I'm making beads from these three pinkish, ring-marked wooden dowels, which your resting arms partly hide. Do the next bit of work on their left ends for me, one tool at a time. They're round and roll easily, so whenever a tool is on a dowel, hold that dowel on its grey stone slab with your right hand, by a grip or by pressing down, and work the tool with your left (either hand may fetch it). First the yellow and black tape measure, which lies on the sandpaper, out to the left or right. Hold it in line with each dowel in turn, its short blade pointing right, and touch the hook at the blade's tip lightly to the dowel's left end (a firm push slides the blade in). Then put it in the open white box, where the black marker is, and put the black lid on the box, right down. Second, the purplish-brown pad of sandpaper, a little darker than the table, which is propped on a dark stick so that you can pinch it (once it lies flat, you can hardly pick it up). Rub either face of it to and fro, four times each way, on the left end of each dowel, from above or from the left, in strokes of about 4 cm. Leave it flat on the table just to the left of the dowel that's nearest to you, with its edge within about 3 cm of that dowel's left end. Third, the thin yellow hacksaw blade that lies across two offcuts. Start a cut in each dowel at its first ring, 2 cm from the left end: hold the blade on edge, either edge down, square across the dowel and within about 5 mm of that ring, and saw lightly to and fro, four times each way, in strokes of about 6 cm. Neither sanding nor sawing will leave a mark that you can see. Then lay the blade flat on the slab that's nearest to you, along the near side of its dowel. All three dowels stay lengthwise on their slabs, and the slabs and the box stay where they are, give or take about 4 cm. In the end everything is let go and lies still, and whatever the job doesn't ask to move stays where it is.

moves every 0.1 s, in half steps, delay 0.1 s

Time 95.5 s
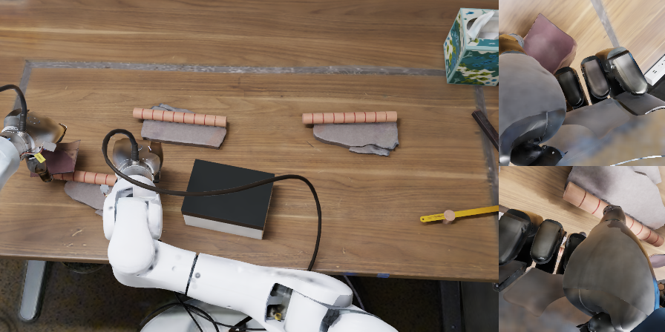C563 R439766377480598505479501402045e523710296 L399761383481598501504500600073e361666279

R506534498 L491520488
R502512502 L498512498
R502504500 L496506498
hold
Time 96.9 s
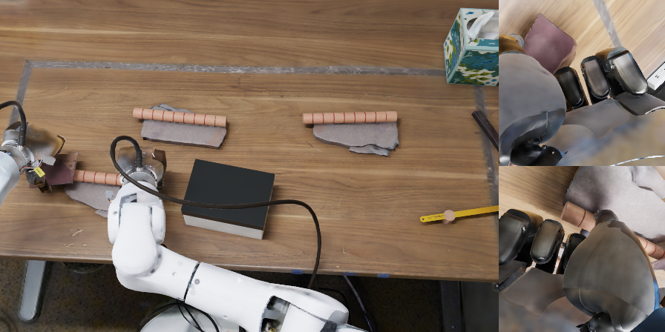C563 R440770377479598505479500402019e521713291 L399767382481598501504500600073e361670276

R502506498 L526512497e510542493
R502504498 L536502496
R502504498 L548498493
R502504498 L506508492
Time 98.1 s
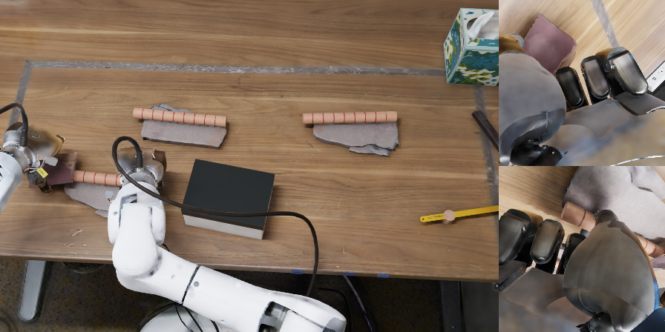C563 R440771377479598505479501402019e520714289 L402767382478598502503499600073e362676273

L464518494
L418530494
L403536493496496502490
L473518489496498502490e503520486
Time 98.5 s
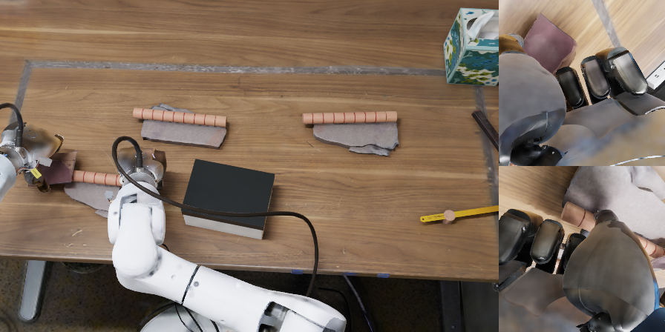C563 R440771377479598505479501402019e520714289 L393769384482598504505497600073e363679272

Re493506486 L541500484494498502490e513546489
Re493506484 L587488485
R502504498 L605484486498504496490
R502504498 L534502490
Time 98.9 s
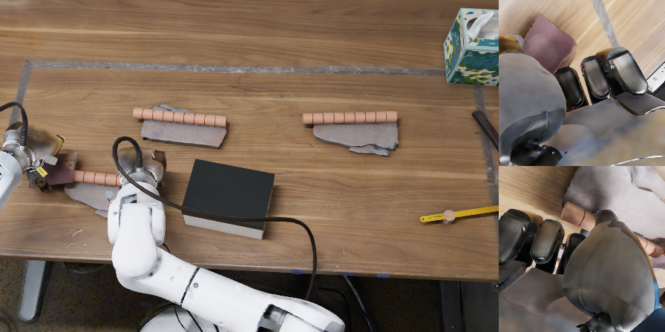C563 R440771377479598505479501402019e519714288 L402767382479598501503499600073e364682271

R500504498 L466520494
R500504498 L420530494e493492480
R500504498 L405536493e497500478
R500504498 L473518489496496500490
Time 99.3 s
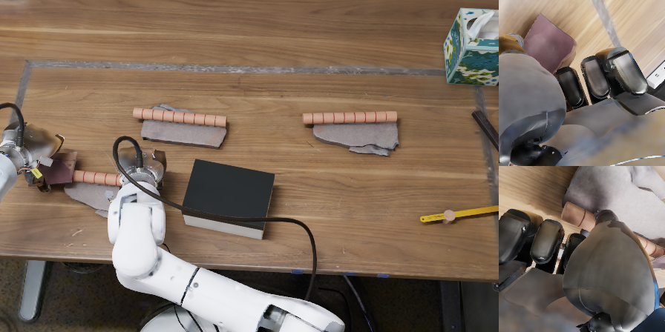C563 R440771378479598505479500402019e519714288 L393769384481598504506497600073e364683270

R502504498 L537502484494496500490
R502504498 L585490485
R500504498 L604486488e520542507
R500504498 L536502490e508518496
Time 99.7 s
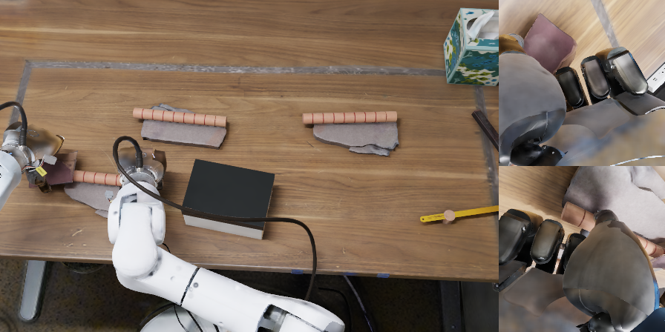C563 R440771378479598505479500402019e519714288 L402767382479598501502499600073e365685269

R502504498 L466518494
R502504498 L422530494
R500504498 L403536491
R500504498 L473518487
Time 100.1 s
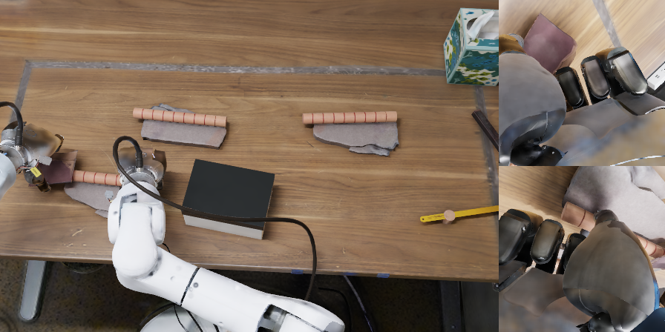C563 R440771378479598505479500402019e519714288 L393769383482598503505498600073e365686268

R502504498 L539502486e512530497
R502504498 L589490487e518540503
R502504498 L605484486
R502504498 L551498489
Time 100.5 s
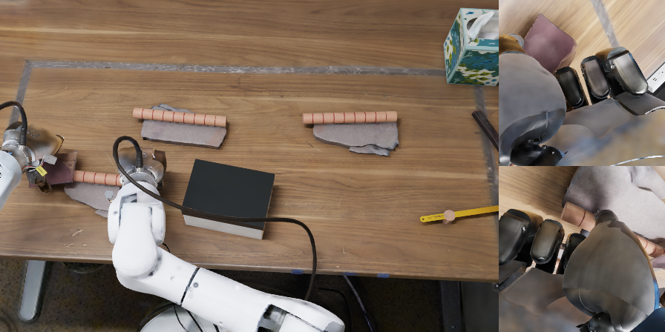C563 R440770378479598505479500402019e519714288 L402767382480598501502500600073e366688268

R502504498 L496512494
R502504498 L468498494
R502504498 L462482492
R502504498 L478482497
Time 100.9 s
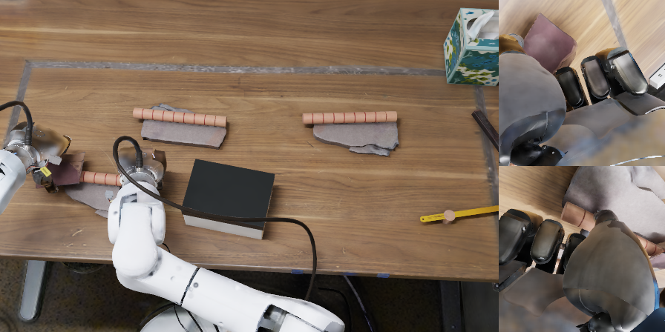C563 R440770378479598505479500402019e519714288 L400766381482598500504501600073e366687268

R502504498 L492490502
R502504498
R500504498
R502504498
R502504498
R502504498
R502504498
R502504498
R502504498
R502504498
R502504498
R502504498
R502504498 L476496503503508510490
R502504498 L452494507503516520490
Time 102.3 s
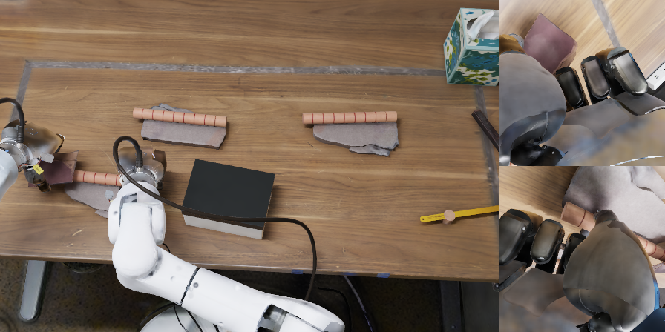C563 R440771378479598505479500402019e519714288 L398764381479598501507500600073e364684268

R502504498 L429492512506522528490
R502504498 L419494512506526532490e492478494
R502504498 L434522506503520526490e504512492
R502504498 L456548502501512516490
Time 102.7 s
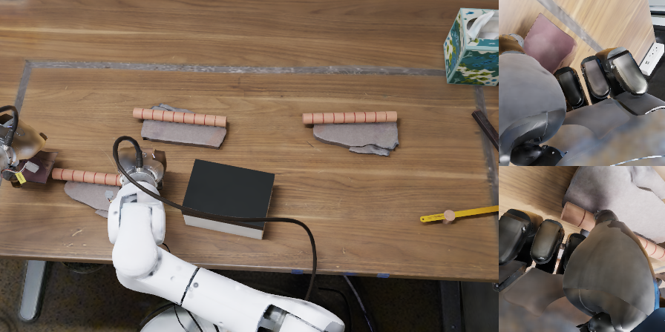C563 R440771378479598505479500402019e519714288 L384764384460591511524499597073e363680268

R502504498 L480558499498504508490
R502504498 L496552500
R502504498 L504536500
R502504498 L500522502e512528495
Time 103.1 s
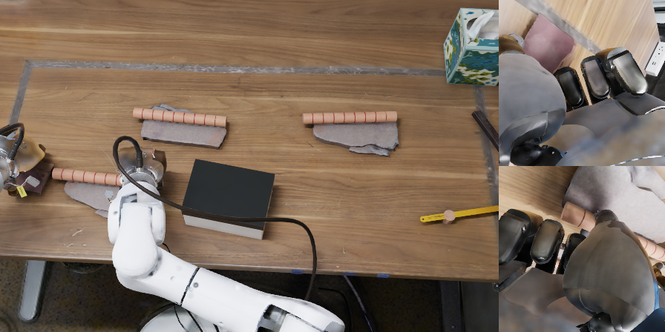C563 R440771378479598505479500402019e519714288 L382774383457590511526501597073e365685268

R502504498 L498510504e508520496
R502504498 L496502502
R502504498 L496498502
R502504498 L496498502
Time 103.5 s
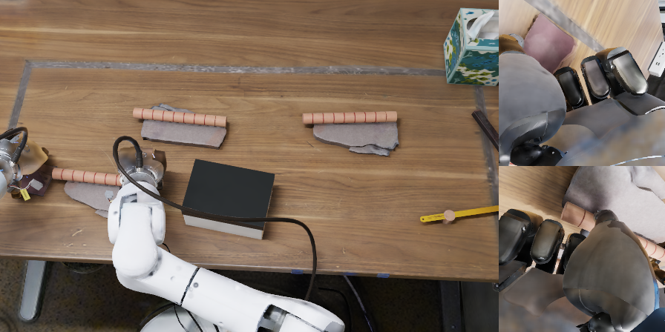C563 R440771378479598505479500402019e519714288 L382775384457590511526501597073e366688267

R502504498 L496498502
R502504498 L496498502
R502504498
R502504498
R502504498
R502504498
R502504498
R502504498
R502504498
R502504498500500500533 L500500500500500500514
R502504498500500500533 L500500500500500500511
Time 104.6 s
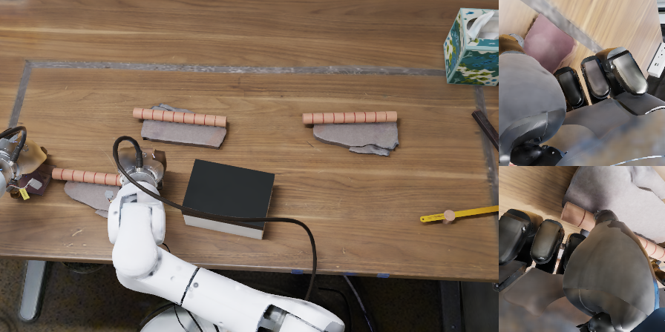C563 R440771377479598504479500402029e519714287 L382775384457590511525500597073e366688267

R500500500500500500516
R498494504
R498494502
R498494504
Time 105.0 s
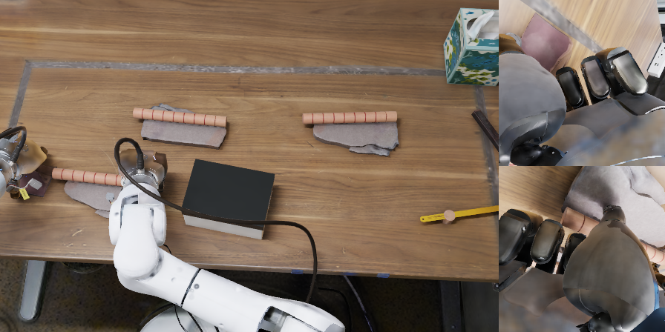C563 R440772377480598504479499402045e519714287 L382775384457590511525500597078e366688267

R498496502
R498464502 L500488500
R500432502 L500476500
R520400505 L502452502
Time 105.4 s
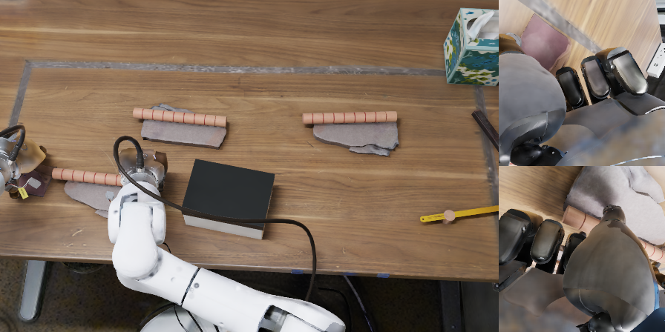C563 R440766376480598503478498402045e522714289 L381773384457590511525500597078e365685267

R542388502 L504434500
R580414498514498493500e573508522 L506416502
R602440493521496485500e588522493 L510408499e493486484
R615482474515498483500 L542426496504510500500e501508480
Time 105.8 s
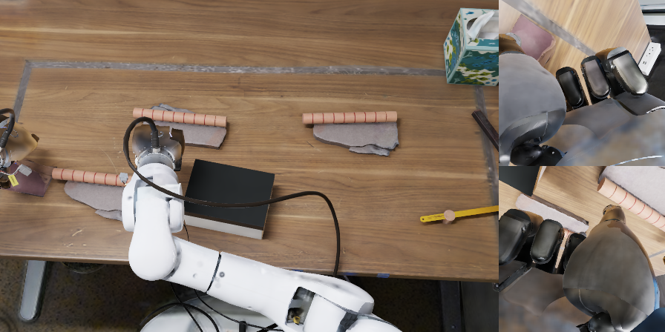C563 R458750377486598511478508403045e536714294 L382758383457590510525501597078e362680266

R615486478517498485500 L572444494506516500500
R617488480517496487500e601526444 L589464487506522502500
R619494480515496487500e600524426 L595474485508526502500
R623500479513498487500 L597482483506528502500e508520492
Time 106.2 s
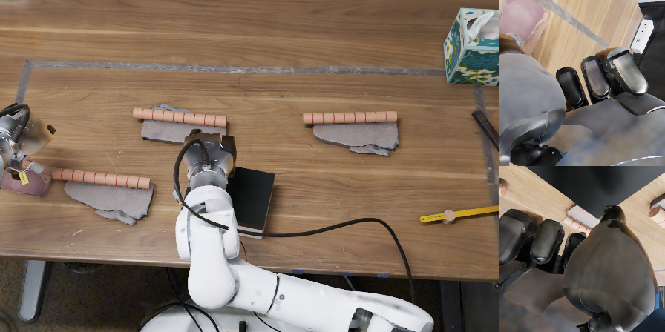C563 R484748374498597524482523404045e558717286 L398749382459589520538496592078e363681264

R625496485517500487500 L597484483506528502500e510526497
R623494485517500487500 L599484485506526500500
R621498483515498487500e598474425 L599484487506526502500
R623496485515498487500e594466419 L599486485508526502500
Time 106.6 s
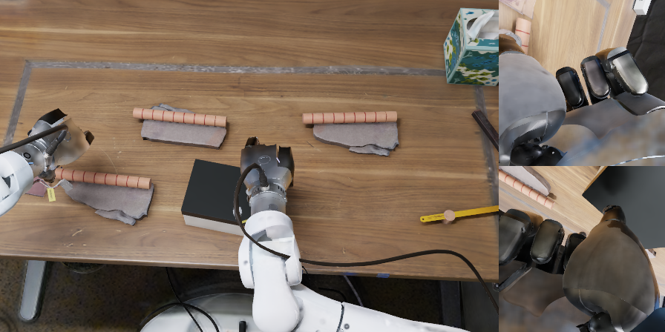C563 R511748372508593536486536408045e580713274 L416746379462587531554493584078e364684264

R627498483515500487500 L599488483508526502500
R627498485517500485500 L601490483506526500500
R627498485517500485500 L601490483506526500500e517530523
R627498485517500485500 L599488485506524502500e519534527
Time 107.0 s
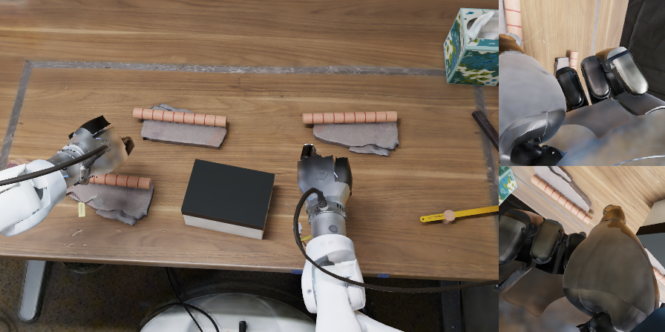C563 R537748369518587546491548413045e597702260 L435743377467584543568490573078e366687268

R629496487517500485500e557424441 L601490483506524502500
R629498487517500485500e545424445 L601488485506526502500
R632498489517500485500 L601490483504526502500
R634498489517500483500 L597488485506526502500
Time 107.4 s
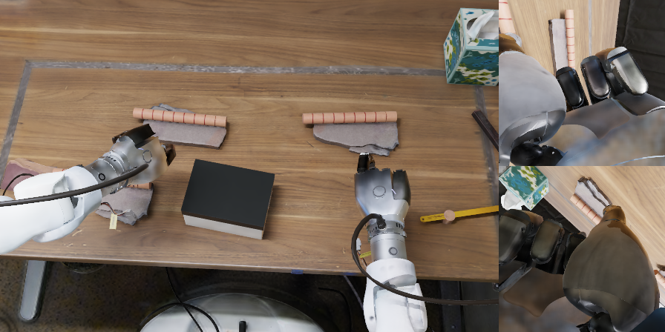C563 R564749366525579556496559419045e608686251 L454741374474582551579488560078e370694275

R634496491517500483500 L599488483506526500500
R632500489517500483500e513452477 L599488483506524500500
R632500491519500481500e505470474 L599488483508524502500
R639510486517500481500 L597488483506526502500
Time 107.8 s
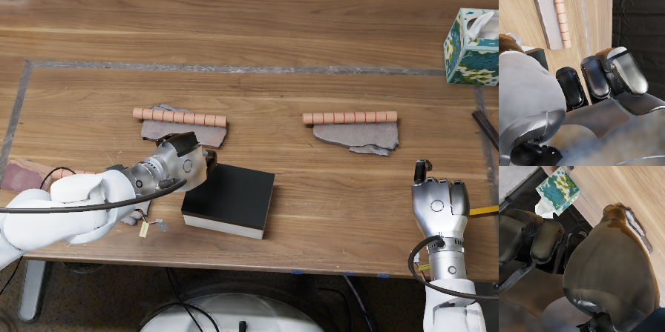C563 R590749364533567566503569428045e612676246 L473739371482579559588486545078e377700282

R642510488517500481500 L597490483506526502500
R640520488517502481500e486540461 L593490487508524502500
R638532489517502481500e471576445 L597490483506524502500
R605556486507504488500 L583492485504522502500
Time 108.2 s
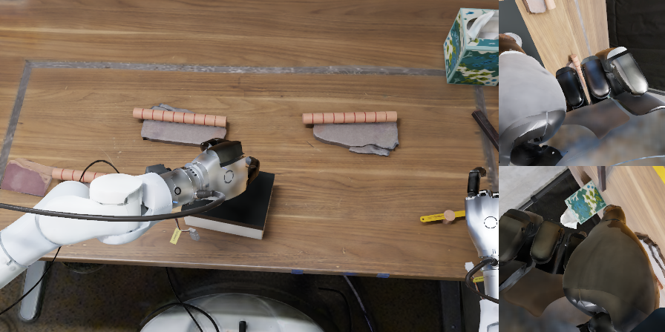C563 R615753362539554575513577438045e609681241 L493737368492576565595485528078e386705290

R570564494502504494500 L568494490504518502500
R526552503e463568490 L546496494504512502500
R518544501 L536496492502510502500
R514516505 L518498497
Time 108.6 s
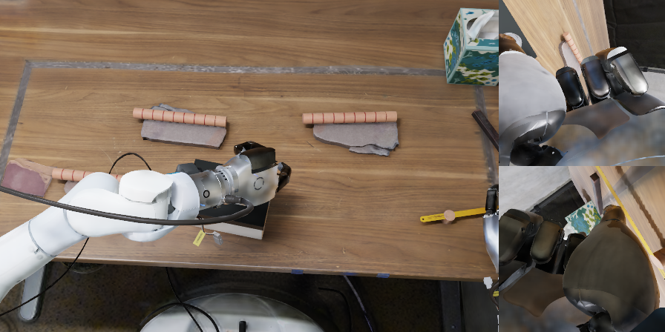C563 R623764360541552574514577438045e603693237 L503736366498574567597486519078e392707296

R506502504 L508498500
hold
hold
hold
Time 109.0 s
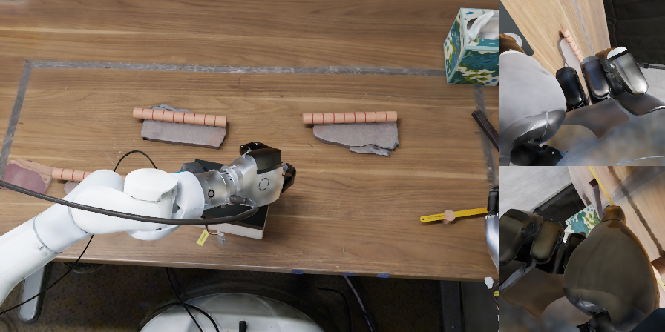C563 R624765361542552574514577438045e602696237 L504735366498574567597486518078e393707297

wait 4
R498512504500500500482
R496526504500500500482
R498532502500502500494
R504530502
